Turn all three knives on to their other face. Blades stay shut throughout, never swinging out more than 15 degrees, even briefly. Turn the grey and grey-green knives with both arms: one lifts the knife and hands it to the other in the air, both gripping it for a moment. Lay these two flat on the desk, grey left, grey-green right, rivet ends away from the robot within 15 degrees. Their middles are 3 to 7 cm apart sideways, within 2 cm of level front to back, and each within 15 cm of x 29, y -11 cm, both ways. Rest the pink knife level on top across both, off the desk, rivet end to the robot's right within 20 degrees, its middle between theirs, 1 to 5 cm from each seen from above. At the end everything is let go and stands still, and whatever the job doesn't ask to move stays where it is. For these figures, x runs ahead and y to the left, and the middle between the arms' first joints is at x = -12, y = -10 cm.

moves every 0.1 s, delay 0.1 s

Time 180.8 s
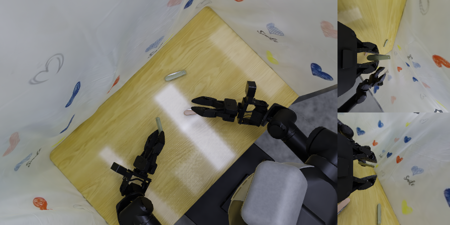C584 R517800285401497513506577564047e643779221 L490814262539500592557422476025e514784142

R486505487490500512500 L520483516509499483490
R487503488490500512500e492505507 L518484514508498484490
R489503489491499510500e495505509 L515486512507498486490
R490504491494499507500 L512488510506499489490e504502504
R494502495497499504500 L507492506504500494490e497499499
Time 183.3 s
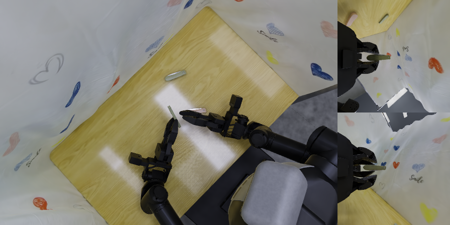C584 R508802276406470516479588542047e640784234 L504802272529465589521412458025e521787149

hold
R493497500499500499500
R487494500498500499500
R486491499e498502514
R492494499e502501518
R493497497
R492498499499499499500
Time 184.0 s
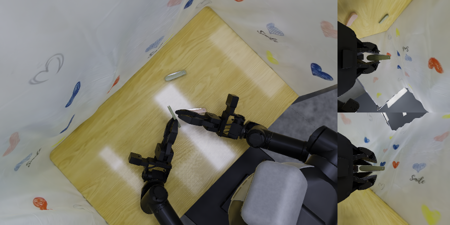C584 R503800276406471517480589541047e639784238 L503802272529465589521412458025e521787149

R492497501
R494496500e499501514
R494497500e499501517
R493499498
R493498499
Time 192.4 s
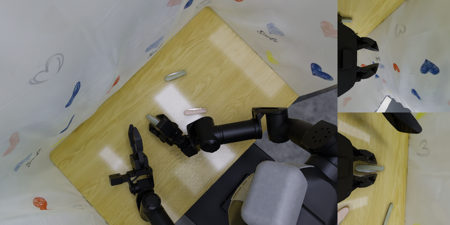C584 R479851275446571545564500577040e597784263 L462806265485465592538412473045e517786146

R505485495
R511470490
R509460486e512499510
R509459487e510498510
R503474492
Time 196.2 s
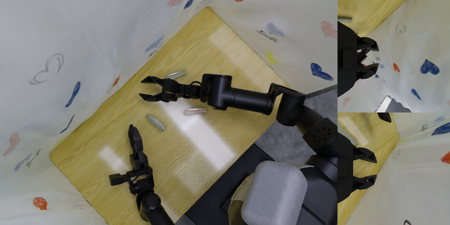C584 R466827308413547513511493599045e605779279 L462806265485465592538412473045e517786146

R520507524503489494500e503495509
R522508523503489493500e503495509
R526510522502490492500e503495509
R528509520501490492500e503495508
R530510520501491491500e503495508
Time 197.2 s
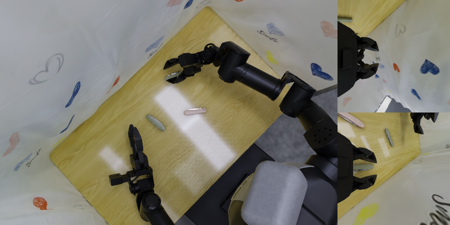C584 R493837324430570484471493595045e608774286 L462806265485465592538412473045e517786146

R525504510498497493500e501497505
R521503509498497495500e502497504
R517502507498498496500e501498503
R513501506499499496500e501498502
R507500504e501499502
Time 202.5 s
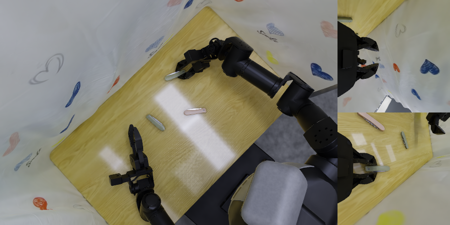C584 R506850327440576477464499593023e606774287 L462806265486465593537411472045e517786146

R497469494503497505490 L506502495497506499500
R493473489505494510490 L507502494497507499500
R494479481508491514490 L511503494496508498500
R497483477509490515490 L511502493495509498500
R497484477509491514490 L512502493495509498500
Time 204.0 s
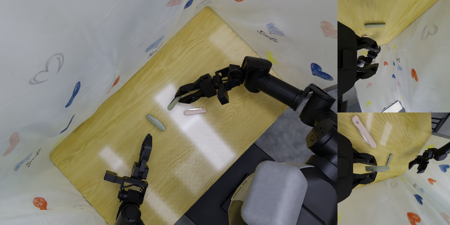C584 R504830295413538468450434556023e626778278 L480811257528487595516403482045e501777137

R494485479509490515490 L510502493496509498500
R493484480509491515490 L510503492496509498500
R494484480509491515490 L510504493495510498500
R494483480509490515490 L511504493495510498500
R494482480509490516490 L510503493495509499500
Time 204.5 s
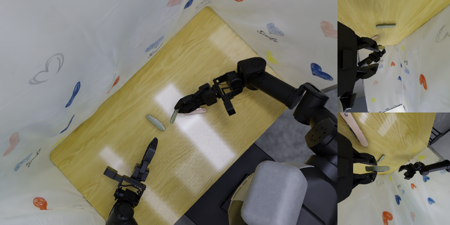C584 R504826282413522457461415536023e621778280 L486812253543492590509401487045e495773140

R493482480510491516490 L510504493495509499500
R494483479510490515490 L510503493495509498500
R494481478509490515490 L511503493495509498500
R494485488505494510490 L506502496497505499500
R495487488505494509490 L505502496498505499500
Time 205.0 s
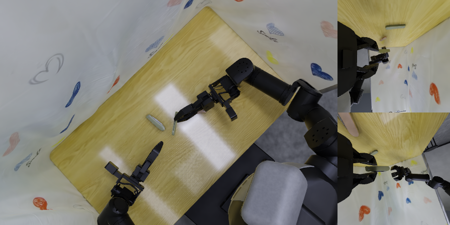C584 R503822271417508445479404517023e615777283 L491813250556498583504400494045e490770145

R496487487506494510490 L507502495497506499500
R496486486506494510490 L507502497497506499500
R497489493503496506490 L504501498498503499500
R497490494503496505490 L504501499499502499500
R496490494503496506490 L505501498499503499500
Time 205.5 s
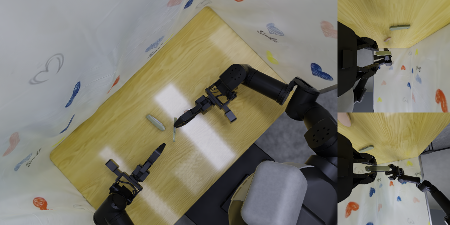C584 R503819265421503439490401508023e613777283 L494814248562500578502400498045e488768148

R496490493503497506490 L505501498498503499500
R497490495503497505490 L503500498498503500500
R498490495502497504490 L503501498
R497491496502498504490 L503500499499502499500
R496490496502498505490 L504501498499503499500
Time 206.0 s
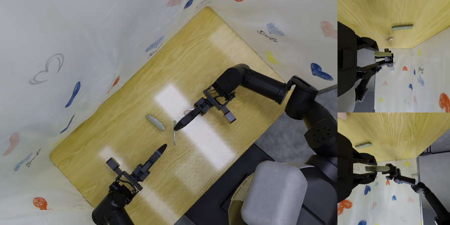C584 R502818262424501435496400503023e613776284 L496815247566501575502400500045e487768149

R498492496502498504490 L503501499
R498493499501498503490
R497492501
R497493502
R497493501
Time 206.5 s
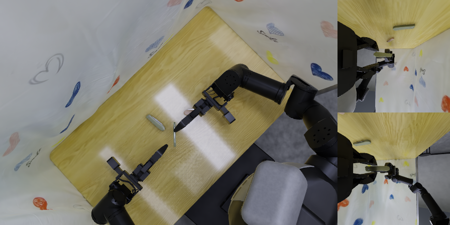C584 R502817260426499433500400501023e612776284 L496815247567501574501400501045e486767150

R497494501
R498495501
R499496501
R500498500
hold
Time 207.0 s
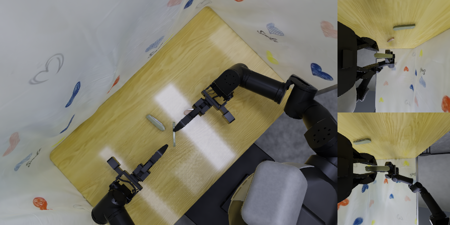C584 R502816260426499433501400501023e612776285 L497815247567501574501400501045e486768150

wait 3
L506501505
L511503510501500500500
L513501511
L507501507
L505499506
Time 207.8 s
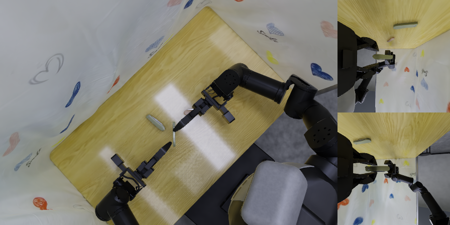C584 R502816261426498433501400501023e612776285 L500816250568501573501400501045e488769152

L505499507
L505499507
L505499506
L504499506
L504499506
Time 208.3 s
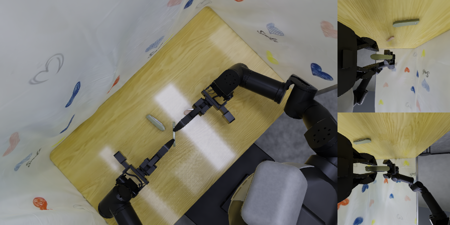C584 R502816261426498433501400501023e612776285 L503816253568501573501400501045e489770153

L504499506
L502499503
hold
hold
hold
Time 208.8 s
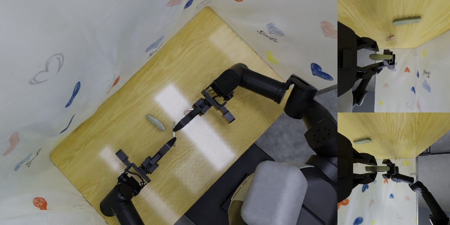C584 R502816261426498433501400501023e612776285 L505816254568501573501400500045e490771153

L499499501501500500461
L499500501501500500461
L500501500500500500470
L500499501501500500482
L500499500501500500482
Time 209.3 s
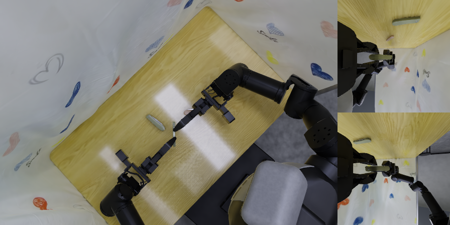C584 R502816261426498433501400501023e612776285 L504816254568500574501400500025e490771153

L500499500500500500482
hold
hold
hold
hold
R500500500500500499523
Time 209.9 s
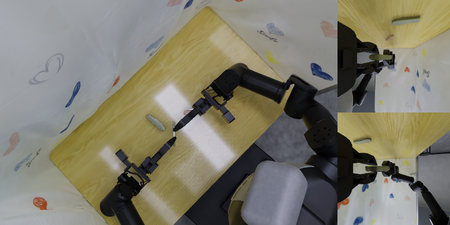C584 R502816261426498433501400501023e612776285 L504816254568501574501400500025e490771153

R500500500500500499523
R500500500500500500519
R500499500500500501508
hold
hold
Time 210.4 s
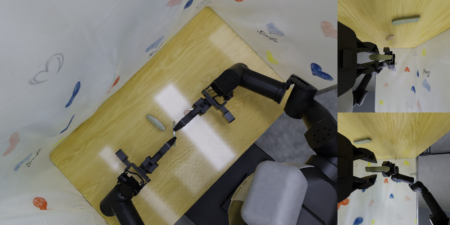C584 R502816261426499433501400501045e612775285 L504816254568500574501400499025e490771153

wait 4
R511501510499502498500 L496503499499498503490
R522502520497503497500 L492506498497497507490
R523505521497502497500 L491504497497497507490
R516507514494505493500 L494504502497496509490
R512509510491509489500 L497508507495494512490
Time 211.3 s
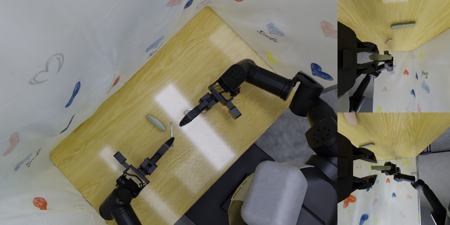C584 R508816267423499436497400505045e617774286 L502818254564510576510401504025e490771149

R513510510489511488500 L497508509495494513490
R512510509489510488500 L497506508495494513490
R510510508489510489500 L497506509495494513490
R510510507489510489500 L498507509495494513490
R510511506489510488500 L498507510494494513490
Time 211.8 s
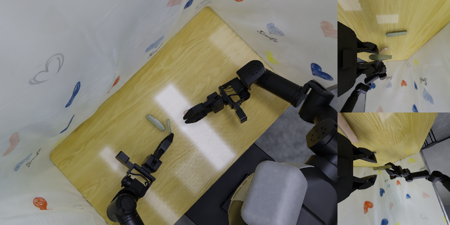C584 R513821272414506450479406526045e627777280 L500824258551533580532407518025e496774141

R509510505489510488500 L500506510495494513490
R510510505489510488500 L501505511495494513490
R510510504489510488500 L501506511495494512490
R510510503490510489500 L501505512495494512490
R509509502490510489500 L501506511495494513490
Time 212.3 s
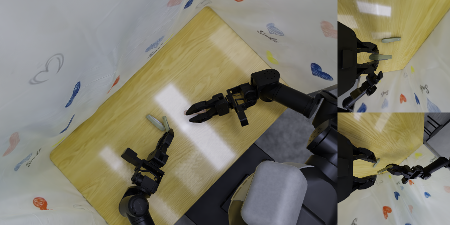C584 R516826276408518465466419548045e639778272 L498829263531553579550420534025e502778138

R509509503489510488500 L502505512495495513490
R509508503489509489500 L502507512495495512490
R509508503489509489500 L502506512495495512490
R508508504489510489500 L503507511494495513490
R507507503490510489500 L504506513495495513490
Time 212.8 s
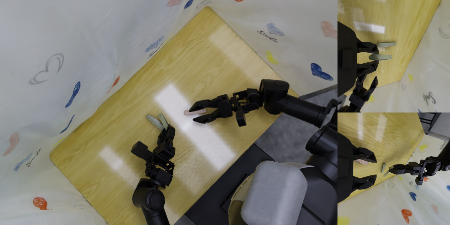C584 R520831279408533477461439569045e649776264 L496833267508567574563439549025e508782141

R508507503490510489500 L504505513495495512490
R507506504489510489500 L504506512495494512490
R507506504489510489500 L503506513495494513490
R506505504490510490500 L505506513495495512490
R506506504490510490500 L504506513495495512490
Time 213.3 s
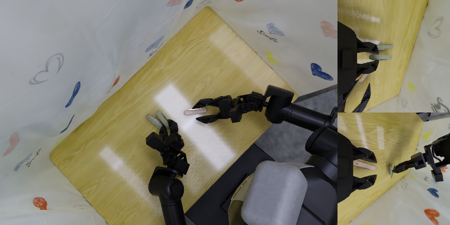C584 R524836281414549486465462586045e654775257 L495838272482574565569462562025e516785148

R506506504489509489500e499501496 L502506513494495513490
R506505505489509489500e497503498 L503506513494495512490
R504504506491509491500 L503505513495495511490
R502502505493508493500 L502504511496496510490e501499518
R502502504494506494500 L503503510497497508490e496498515
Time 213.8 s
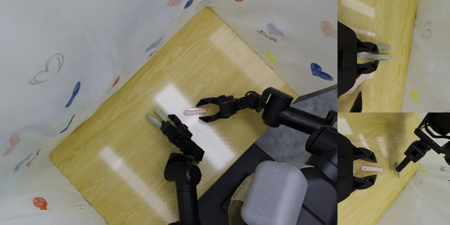C584 R528841283423564490476486596045e653777254 L494842276460574553567485572025e522787158

R499499503497503497500 L501501506499499505490
R499499504498503498500 L501501505499499504490
R501502503496504496500 L499501506498498505490
R501502503495504495500 L501501508498498506490e496497514
R500500504496504496500 L500501507498497506490e494496515
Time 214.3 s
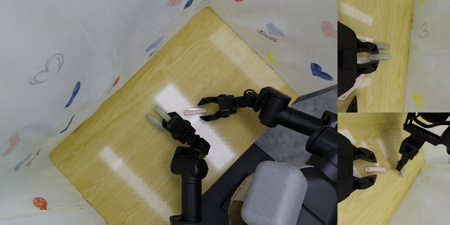C584 R530843285429570490482495598045e650778253 L494844278450572548565495575025e521787163

R500500503497504497500 L500502506498498505490
L502500505
R498498500 L501497503
L499497502
L499497502
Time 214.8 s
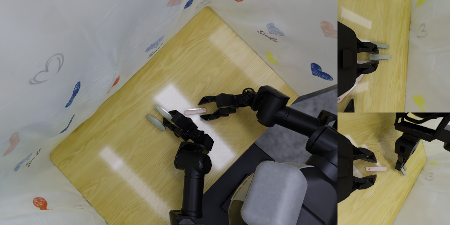C584 R530843286431572491486500599045e648779253 L494845280446571545564500577025e521786167

L499498502
L500498501
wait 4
R499507500 L500505500
R499512501 L500509500
R500514501 L501511498
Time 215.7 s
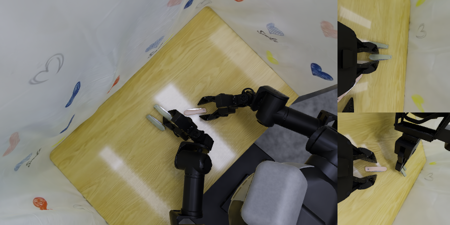C584 R529844285431572491486500599045e647780253 L494845280445570545564500577025e520786167

R500508501 L501507498e491497500
R500506501 L501506499e489497501
R499506502 L497506499
R499508501 L499506498
R499507501 L500506498
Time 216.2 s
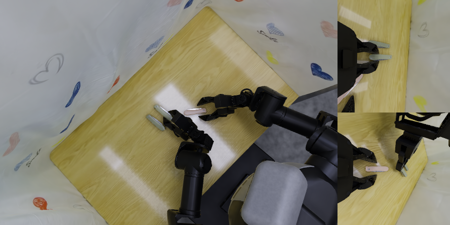C584 R529848285431572490486500599045e646780253 L494848280445570545564500577025e518785168

R500507501 L499506498
R500506501 L499507498e492497501
R500505501 L500506499e490497502
R500503502 L498503498
R500501502 L499502498
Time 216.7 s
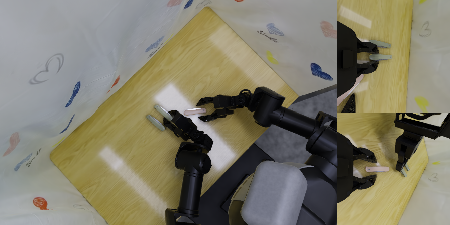C584 R528851285431572490486500599045e646781253 L494850280445570546564499577025e516785168

L499502498
L499501498
L498501499
L499501499
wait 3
R500500500500500500461 L500499499500500500516
